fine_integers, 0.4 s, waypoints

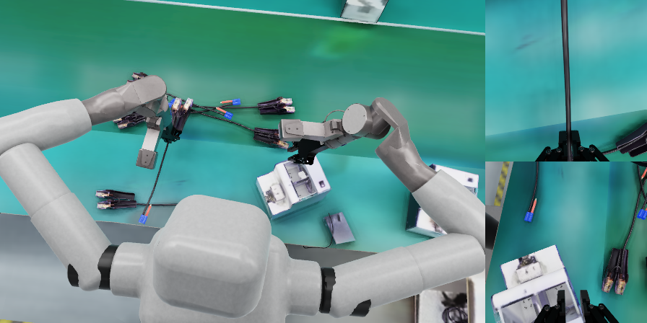R 339 -150 217, -6 50 -86, 99 12 1, 17. L 392 212 88, -4 2 -100, 13 99 2, 5. Camera -16 -40 1217, 31 2 -95, 10 -99 1
33950,-14958,21716,-17917,-20316,-4911,1739,39238,21151,8778,-1962,-30940,-299,539

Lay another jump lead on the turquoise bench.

33954,-14963,21715,-17922,-20315,-4908,1773,34786,19075,8516,-9171,-29718,-354,0
